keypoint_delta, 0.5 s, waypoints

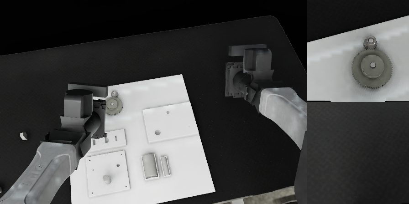R 246 731 421, -4 73 68, 100 0 6, 32. L -159 723 294, 8 75 66, 99 0 -12, 11. Camera 763, 0 89 46, 100 0 0

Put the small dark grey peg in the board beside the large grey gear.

R498499499504502499495502499 L500500500489500501511500499
